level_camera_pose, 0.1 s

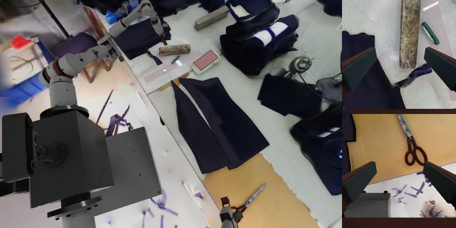R 288 967 -160, 36 93 11, 29 0 -96, 78. L -40 981 853, 29 95 6, 17 0 -98, 78. Base. Camera 1093, 0 95 32, 100 0 0
R572742210536593511529500404078 L490745463529595506517500402078 B500500500

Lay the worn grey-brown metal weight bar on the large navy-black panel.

L490745463529595506517501402078 B510497495
